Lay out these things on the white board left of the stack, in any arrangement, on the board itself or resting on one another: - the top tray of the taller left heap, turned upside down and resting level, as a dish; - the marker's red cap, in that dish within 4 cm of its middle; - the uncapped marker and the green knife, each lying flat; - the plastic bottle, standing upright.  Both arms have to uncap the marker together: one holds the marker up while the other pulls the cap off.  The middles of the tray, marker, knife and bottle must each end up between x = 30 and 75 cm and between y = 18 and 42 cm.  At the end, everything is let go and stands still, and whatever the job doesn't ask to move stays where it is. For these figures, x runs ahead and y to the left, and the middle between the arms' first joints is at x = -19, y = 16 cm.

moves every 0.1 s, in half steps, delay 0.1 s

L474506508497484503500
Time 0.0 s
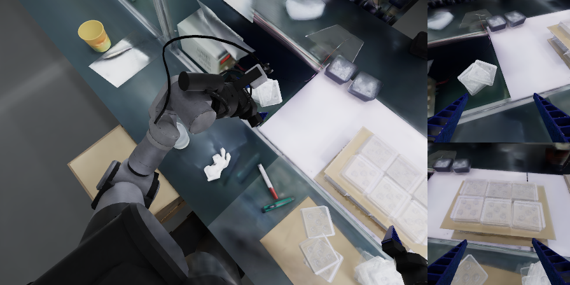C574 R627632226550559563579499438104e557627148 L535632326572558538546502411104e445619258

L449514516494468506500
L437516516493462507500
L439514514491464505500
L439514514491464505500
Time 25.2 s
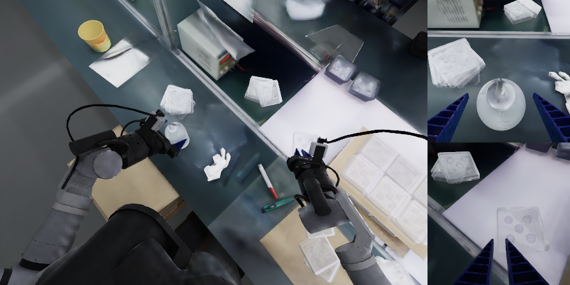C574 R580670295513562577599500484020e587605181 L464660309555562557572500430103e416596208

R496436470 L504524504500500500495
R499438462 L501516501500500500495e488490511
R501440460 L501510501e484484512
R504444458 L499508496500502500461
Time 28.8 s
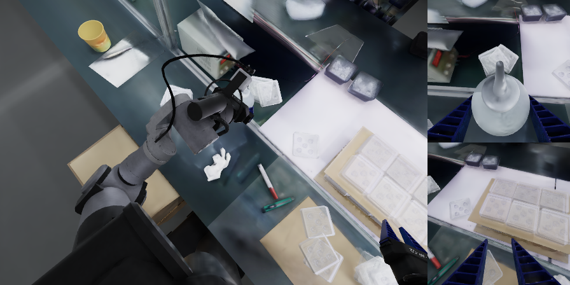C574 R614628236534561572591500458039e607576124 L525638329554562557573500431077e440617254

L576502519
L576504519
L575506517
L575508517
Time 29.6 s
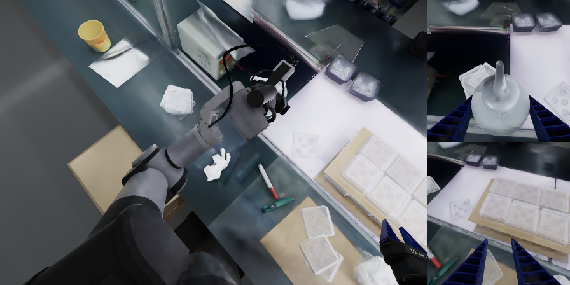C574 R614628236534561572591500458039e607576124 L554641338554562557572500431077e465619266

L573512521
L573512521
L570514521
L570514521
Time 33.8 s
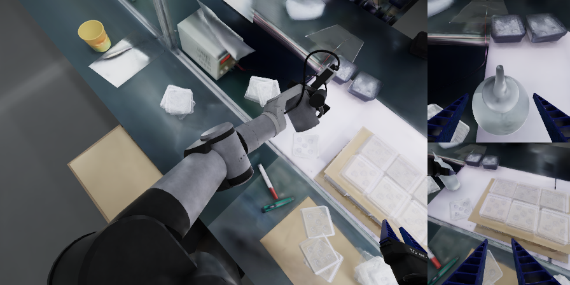C574 R614628236534561572591500458039e607576124 L595663350555561557572499431102e504603273

L449492447
L453486448
L457490444498504504460
L462494440496506507460
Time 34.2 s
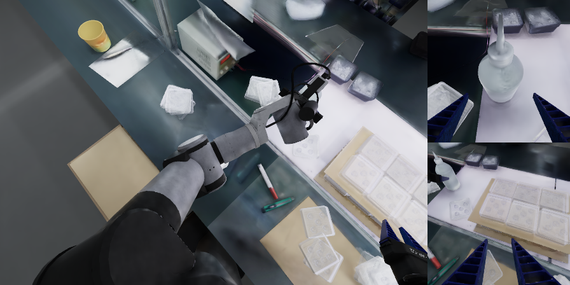C574 R614628236534561572591500458039e607576124 L585661340555562556572500430097e490613270

L470500434494508508460
L473506432491508511473
L479508429490508513485
L480506430490510513495
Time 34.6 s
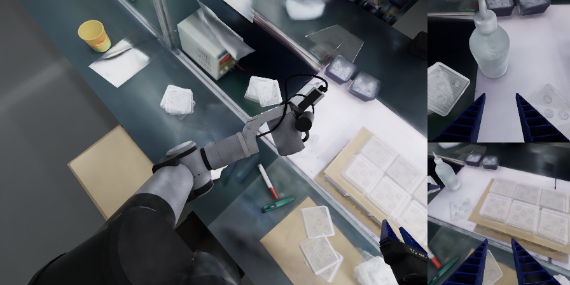C574 R614628236534561572591500458039e607576124 L579662328553568551569501427049e483617268

L479508429488510514500e484502501
L477508430488510514500e487502501
L479508432490510513500
L479508432490510513500
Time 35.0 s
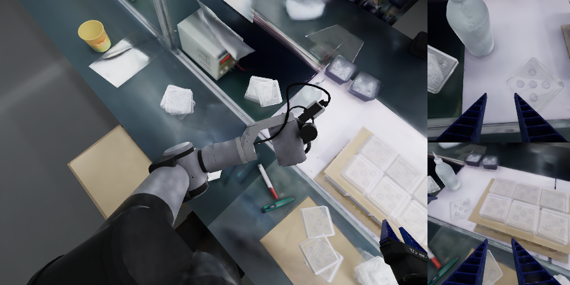C574 R614628236534561572591500458039e607576124 L574664312548578540563501422045e481618267

L479508429491510511500
L479508429493510510500
L479510426493510510500
L480508427493508510500
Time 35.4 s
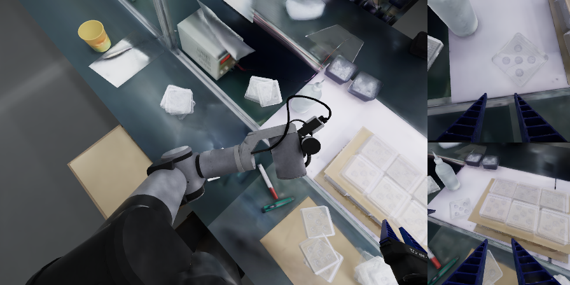C574 R614628236534561572591500458039e607576124 L570666298544584532558501418045e479620264

L479508429491508508500
L479508429493510507500
L479510429496510507500e485504495
L479510429497510506500e485504495
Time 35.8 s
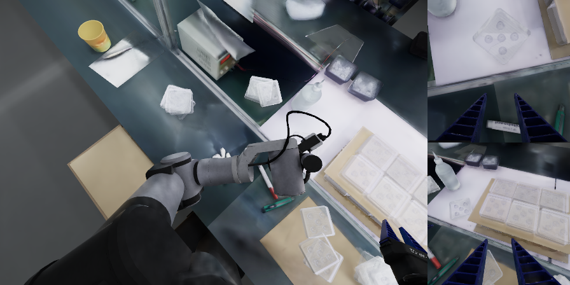C574 R614628236534561572591500458039e607576124 L566667286541587526553500415045e477622262

L476508432497510506500
L477508430497510506500
L479508429497510503500
L479508429499510501500
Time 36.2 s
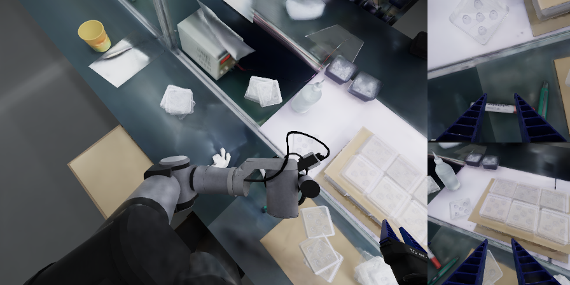C574 R614628236534561572591500458039e607576124 L561669270540589521546500411045e474623259

L476508429499508501500e483504491
L478508427499510501500e486502494
L485506459500506503500
L488504464500504503500
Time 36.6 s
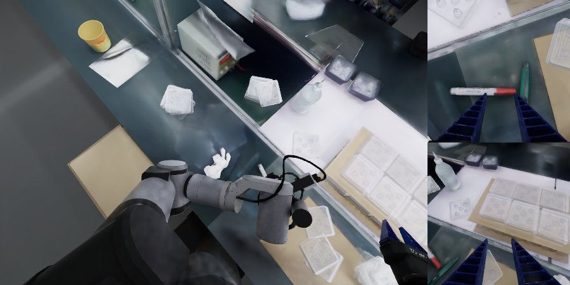C574 R614628236534561572591500458039e607576124 L557671257540590517541500409045e471624256

L488504462500506500500
L487506454499508501500
L492502474e497498506
L493500479e500496508
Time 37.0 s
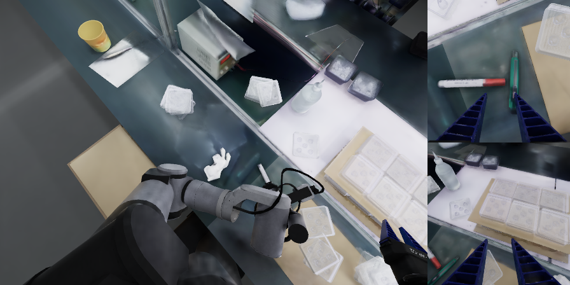C574 R614628236534561572591500458039e607576124 L555672249540591516538500407045e470625254

L493500481501502499500
L493502479500504500500
L495502483
L495500486
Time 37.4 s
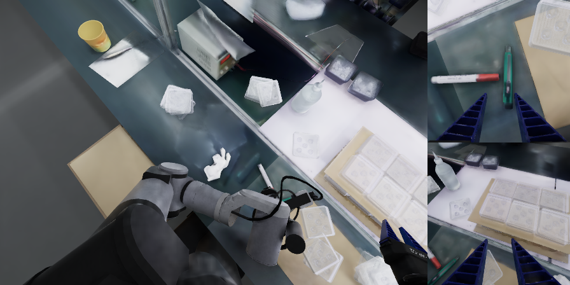C574 R614628236534561572591500458039e607576124 L554672245540590515536500407045e469625255

L495500486
L496502487500502500500e503496509
L496502487e503496511
L497500491
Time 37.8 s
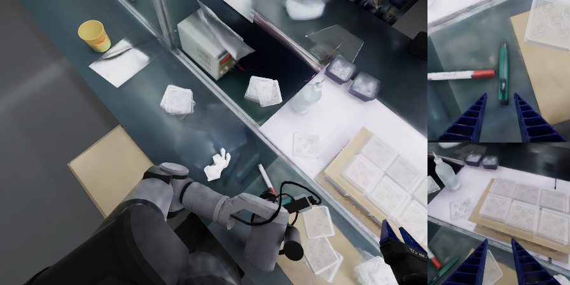C574 R614628236534561572591500458039e607576124 L553673243540591515536500407045e469625255

L500498494
hold
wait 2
L506522500500500500493
L511546500500500500493
